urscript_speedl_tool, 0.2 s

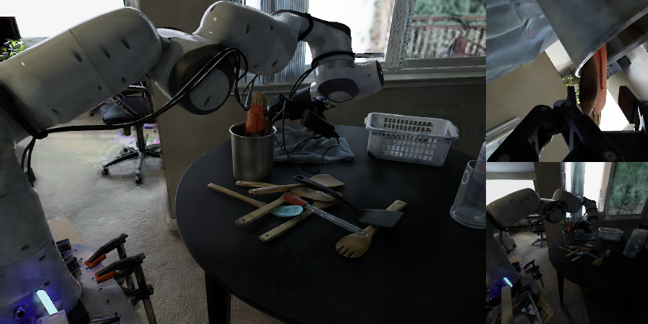R 84 332 984, -72 47 50, -69 -52 -51, 49. Camera 525, -1 45 89, 100 2 0

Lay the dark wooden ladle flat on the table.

speedl(in_tool([-0.001, -0.001, -0.002, 0.00, 0.00, 0.00]), a=5)
rq_move(114)
